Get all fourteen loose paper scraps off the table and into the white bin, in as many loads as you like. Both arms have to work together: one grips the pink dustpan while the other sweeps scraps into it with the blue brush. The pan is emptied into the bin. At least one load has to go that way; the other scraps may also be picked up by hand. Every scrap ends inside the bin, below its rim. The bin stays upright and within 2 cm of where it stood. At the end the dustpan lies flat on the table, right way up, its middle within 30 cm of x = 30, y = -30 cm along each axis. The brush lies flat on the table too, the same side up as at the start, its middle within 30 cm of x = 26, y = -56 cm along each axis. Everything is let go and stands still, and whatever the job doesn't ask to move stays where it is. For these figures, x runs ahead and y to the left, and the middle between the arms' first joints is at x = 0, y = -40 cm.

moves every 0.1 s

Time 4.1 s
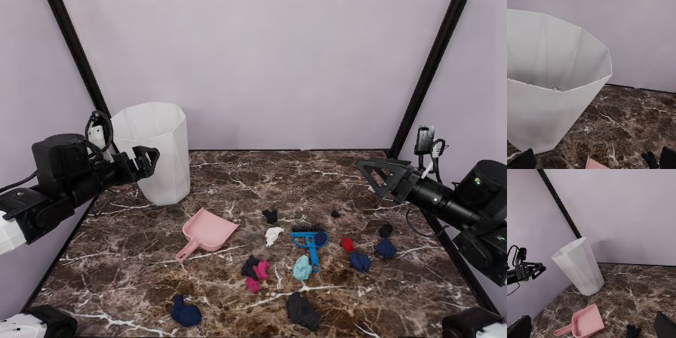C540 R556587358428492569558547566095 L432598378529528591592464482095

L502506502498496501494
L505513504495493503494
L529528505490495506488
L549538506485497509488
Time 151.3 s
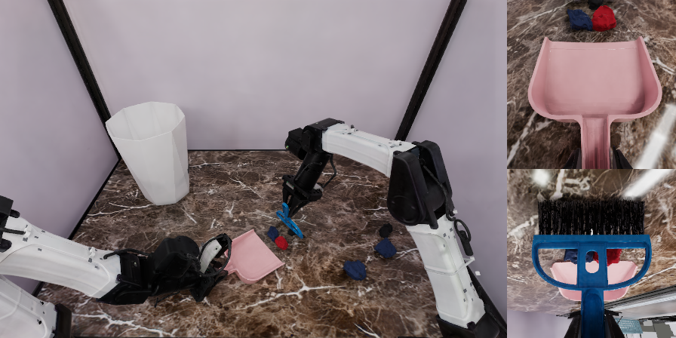C540 R522646371461587469561500421018 L479660337560566546561499421023

R467494473498503503490 L497505498
R467495473498503503490 L497504498
R467495473498503503490 L498503498
R467495472498503503490 L498503498
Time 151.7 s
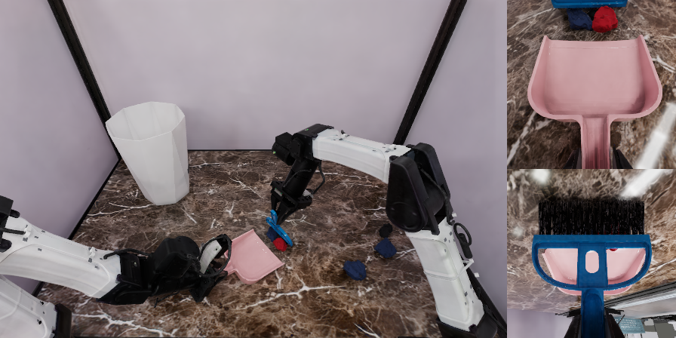C540 R513646364460587470560500420018 L479660337559567545561500421023

R468495472497503502490 L498503499
R468494471497503502490 L499502499
R469493471497503502490 L499502499
R469493471498502502490 L499502499
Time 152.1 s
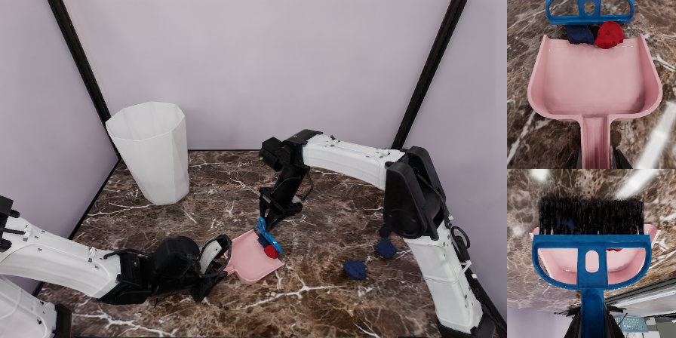C540 R505646358461587469560499420018 L479660337559567545561500421023

R468492469498501502490 L499502499
R472492472498500503490 L499502499499500501490
R477491478498501503490
R485491486498501503490 L499501499
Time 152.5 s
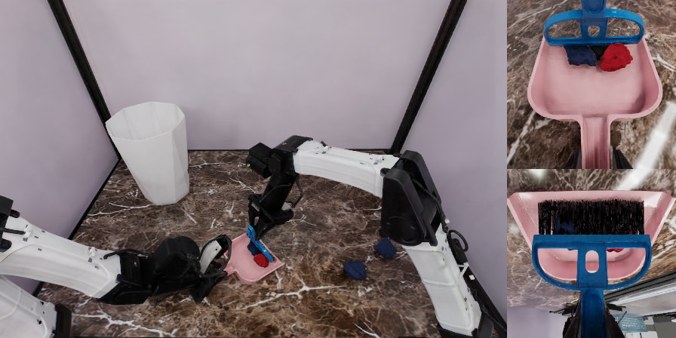C540 R499646352461587469561499421018 L479660337559567545561500421023

R489492490498502503490
R493492489497500502490
R495493487497500501490
R503488487496499500490 L506491504502500496490
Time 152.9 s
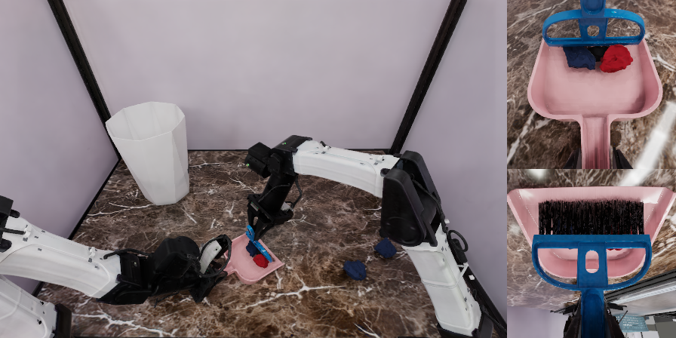C540 R499645352461587469561499420018 L479660337559567545561500421023

R509483488495498499490 L513480509505499491490
R516470499496499500490 L513477508509499485490
R522459510497500502490 L511476507513499480490
R520460516499501503490 L503489502513499482490
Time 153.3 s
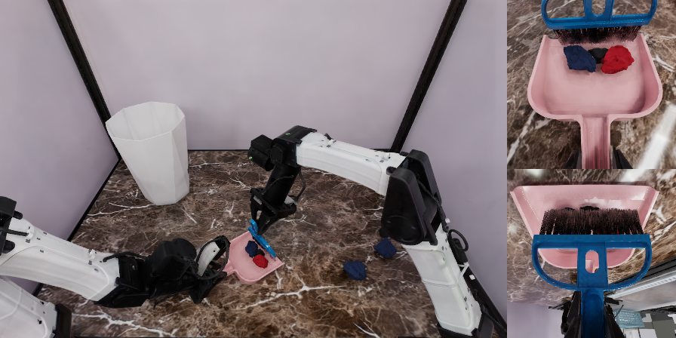C540 R502638353461586468561498421018 L479660337562563547560500420023

R518467518500502504490 L496501498511499486490
R511482506 L498499499508499489490
R504492496497499501490 L500497501506498492490
R500496492497498501490 L501495502504498495490
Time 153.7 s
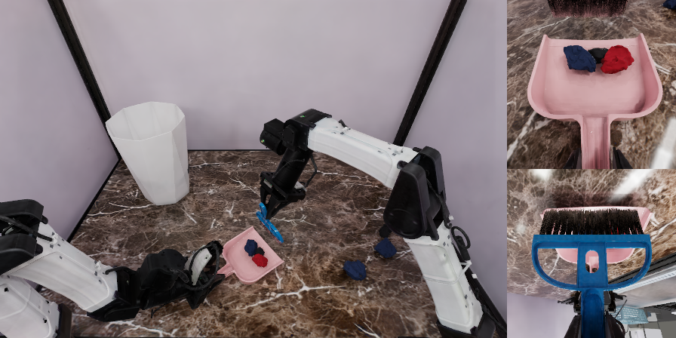C540 R507632359459586470559500419018 L478661336567554550560500420023

R497496493498498502490 L501496501502498497490
R496497494 L500496501502498498490
R496497495 L500496501502498498490
R496498495 L500497501502498498490
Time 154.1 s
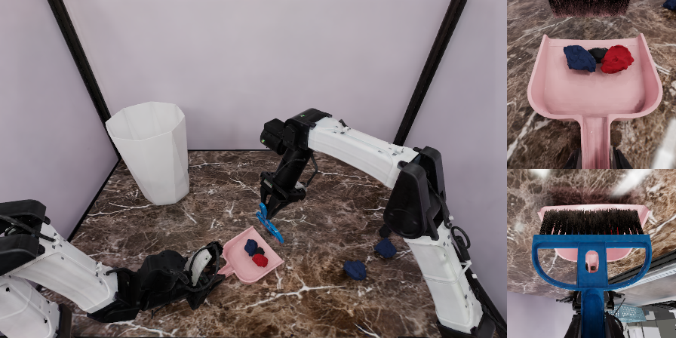C540 R506632358459586469560500420018 L478661336567554551560500420023

R497498496 L500497502501498497490
R498499497 L500496502
R498499498 L500496502
R499500498 L501496502
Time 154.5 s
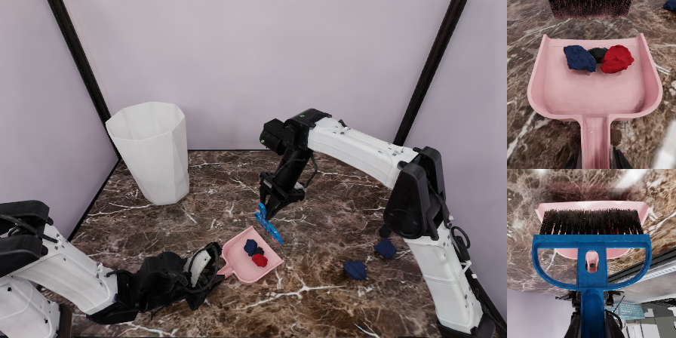C540 R506632357458585468560500420018 L478662336568553551560500420023

L501496502
L501496502
L501497502
L501496502
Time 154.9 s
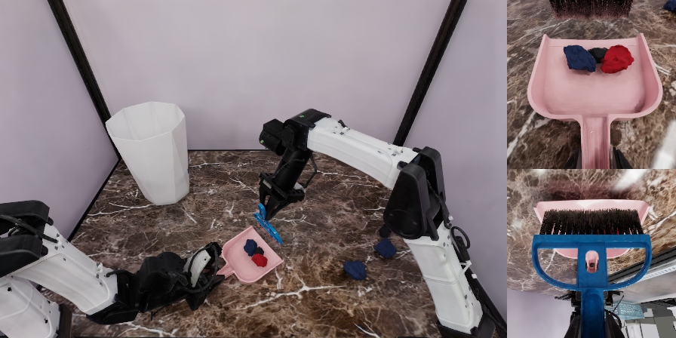C540 R506632357458585468560500420018 L478662336568553551561500420023

R510501503503498499490 L501496502
R520502506505496499490 L501497502
R545504508506496496490 L500499501500500501490
R566500512508497495490 L498502501
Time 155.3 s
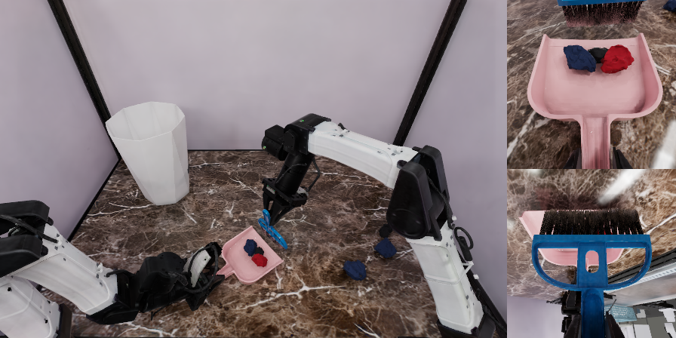C540 R511635355462586465564497423018 L478662336568553551561500420023

R585494519510499494490 L499498501500500503490
R593492522511499494490 L499495502500500503490
R593496520511498493490 L503479506501500502490
R593501515509496492490 L508464512503499500490
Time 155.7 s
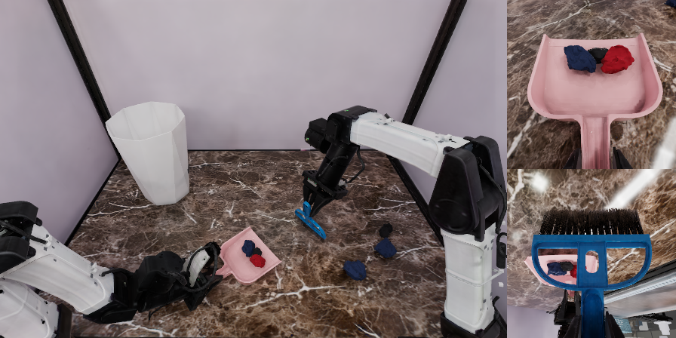C540 R534633360464589472562500421018 L476661336566555551561500421023

R593504512508496490490 L508448519503495500490
R594504510507495490490 L507434527505490498490
R595503509507495490490 L499414535505483496490
R595503508506495490490 L491403537505478496490
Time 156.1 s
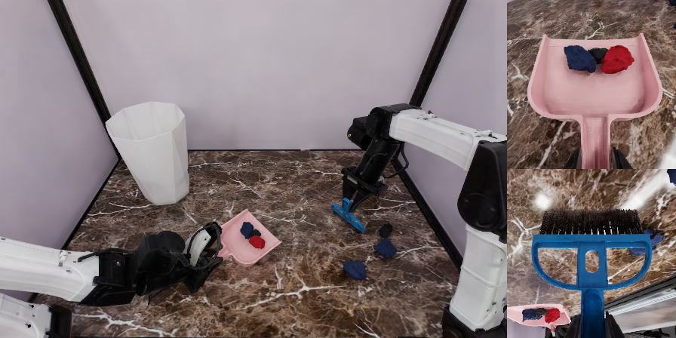C540 R564635366470593479561502421018 L477645341560555558568504426023

R595503507506496490490 L482398538504475497490
R593503505505497489490 L477397538503473497490
R585502503503498490490 L473401537502473498490
R577501502502499491490 L471403537501474498490
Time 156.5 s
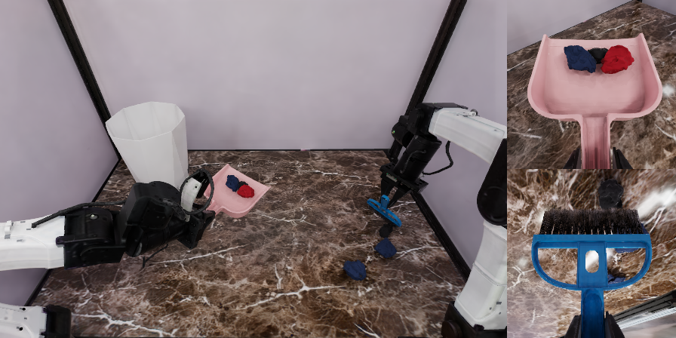C540 R590636370475595484559503419018 L473615352546551573583505445023

R558500499501499493490 L465407541501474496490
R542499500501499494490 L460413546502474495490
R525499500500498495490 L446437551501473496490
R515498500500498496490 L436454553501473497490
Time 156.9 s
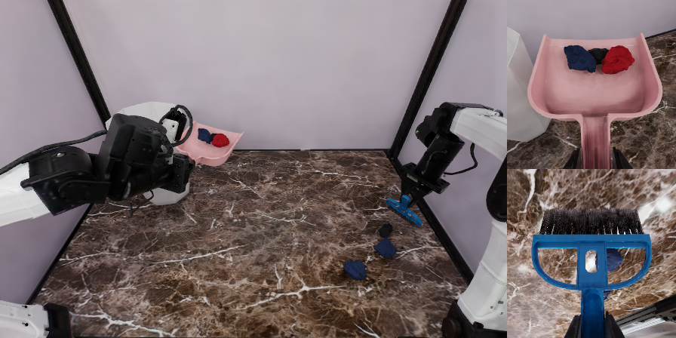C540 R601636370477596487559503419018 L460592367526550583595503468023

R510498499499499496490 L435466553499475491490
R509499498498499496490 L441468554499478485490
R509499498498500496490 L463465541500486472490
R509499499499500496490 L483463529501494461490
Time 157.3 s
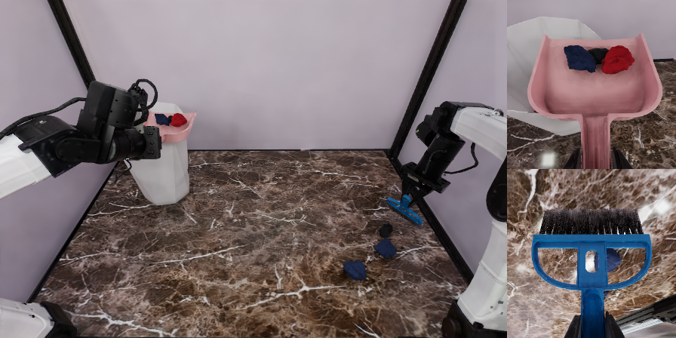C540 R601636370478597486560502420018 L439589382506553584600495496023

R508500499499500497490 L497460519502498453490
R506501499 L501458516502499449490
R504501499 L501458514501498448490
R503501500 L502457513501497447490
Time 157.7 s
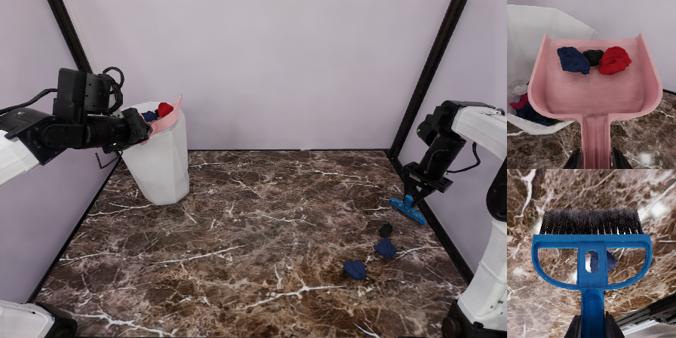C540 R603635370480597486560500420018 L434586387517552584592462506023

L505453511501496447490
L507448511502496447490
L509443511503495447490
L509440512505495447490
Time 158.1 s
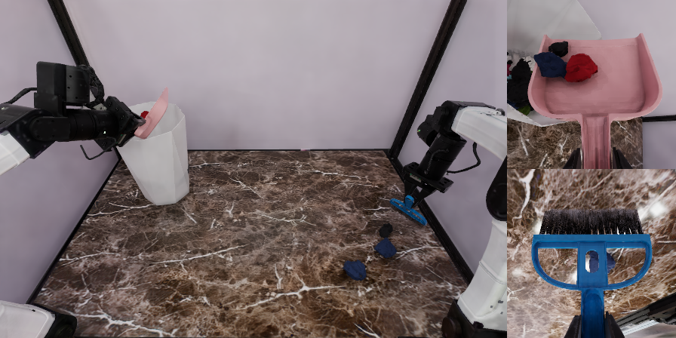C540 R603636370481597485560500420018 L431582390529549582562425523023

L506442513504494448490
L502444514504493449490
L498445515504492450490
L496445515503492451490
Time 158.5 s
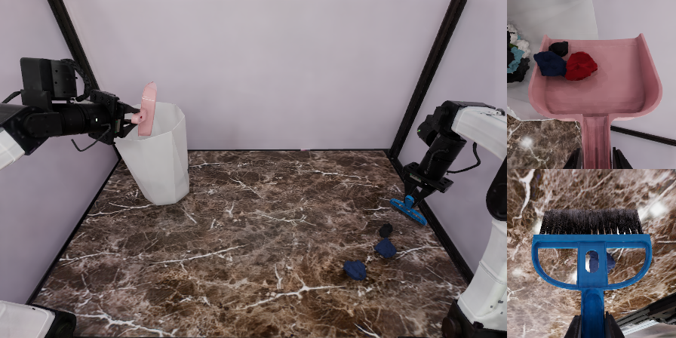C540 R603636370481597485560500420018 L429578393535542584522409536023

L493447514503492453490
L490451513503492455490
L489453512504492461490
L490455511506494466490
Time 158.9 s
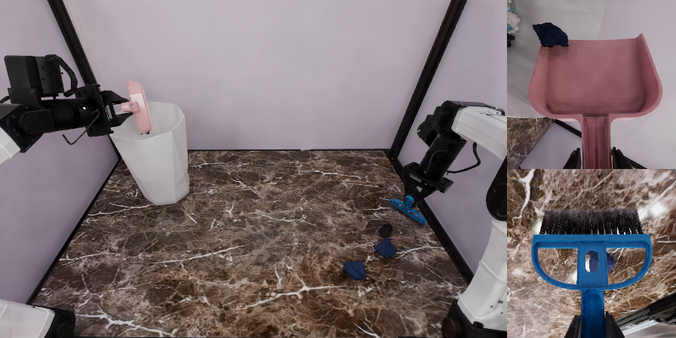C540 R603636370481597485560500420018 L424575397536535586481412544023

L495459508507497474490
L498462507509499481490
L502465505510502488490
L503467504511503492490
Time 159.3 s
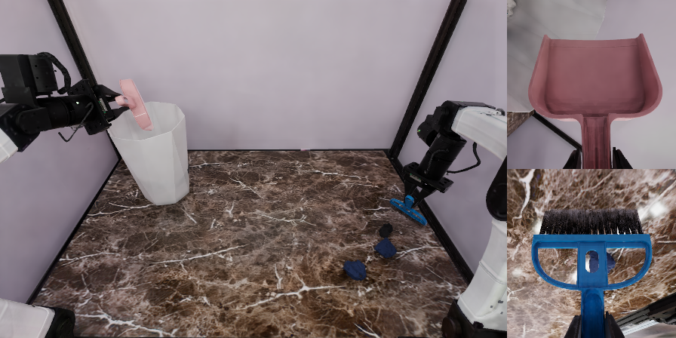C540 R603636370481597485560500420018 L422573398536532588465417544023

L503468503511504495490
L503469503511504497490
L504469502511504498490
L504469502512504498490
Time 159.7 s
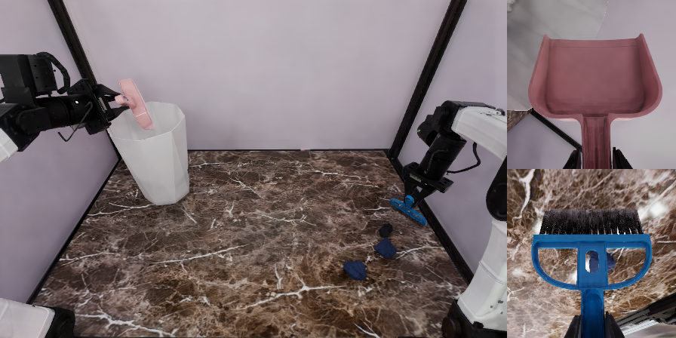C540 R603636370481597485560500420018 L422572398537531587463418545023

L503469502512503498490
L502471502511502499490
L502477501508501499490
L501484500505501500490
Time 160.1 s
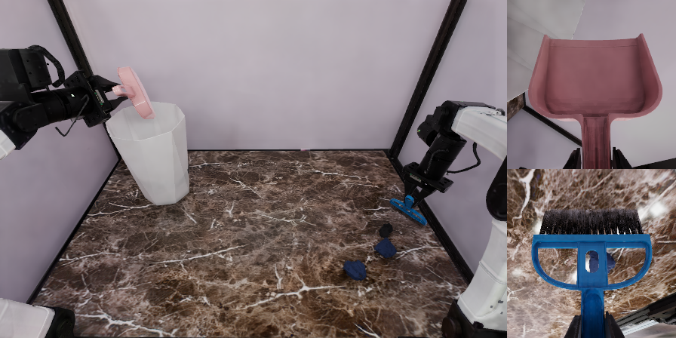C540 R603636370481597485560500420018 L422566399539524589463416539023

L500494500
hold
L499504500
L499505500
L499505500
L499505500
L499505500
L499505500
L500504500
L500504500
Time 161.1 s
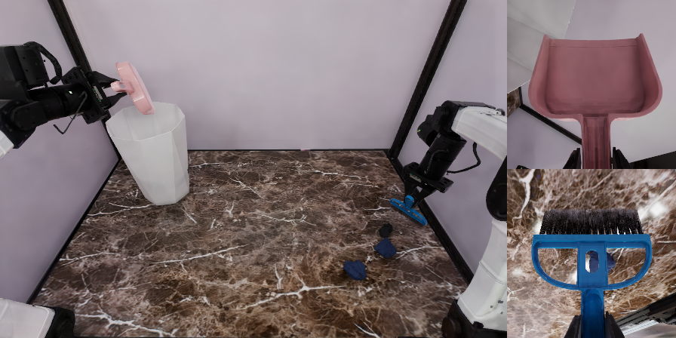C540 R603636370481597485560500420018 L423564399540521589463415537023

L500504500
L500503500
hold
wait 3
L501500497505500509490
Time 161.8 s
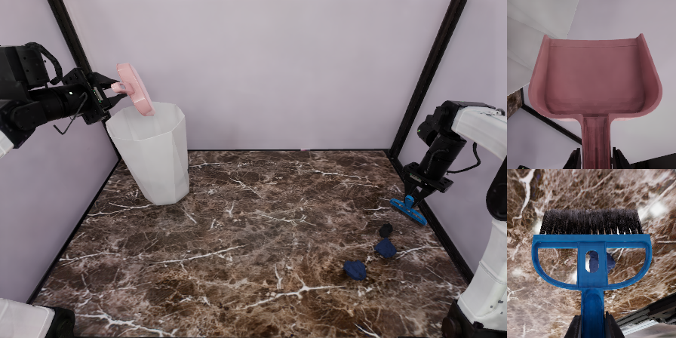C540 R603636370481597485560500420018 L423565399540522589464415538023

L501499493510499519490
L511498479516501529490
L520495464521504536490
L534491453524508537490
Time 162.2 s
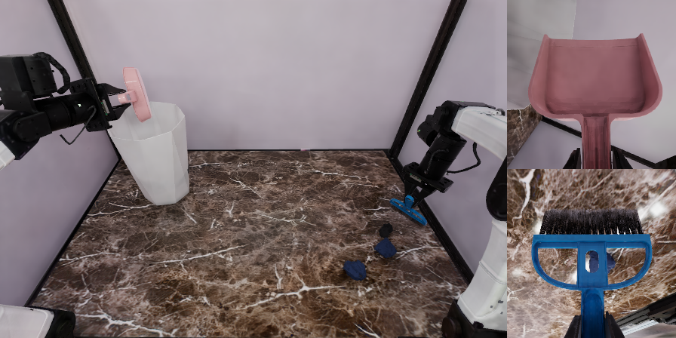C540 R603636370481597485560500420018 L427568393538523589487406530023

L540487450527509537490
L551501455525511534490
L559517461521512533490
L565530465518513531490
